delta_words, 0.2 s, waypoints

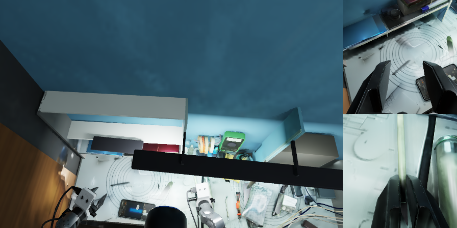R 139 1126 202, -12 70 70, 99 0 17, 7. L -248 903 152, 41 57 71, 85 6 -53, 38. Camera 1137, 1 88 47, 100 -1 0

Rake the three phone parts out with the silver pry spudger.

R left 3 up 14 near 1 ccw 1 close 7 L right 29 down 17 away 1 tipaway 12 cw 14 tipleft 8 close 8
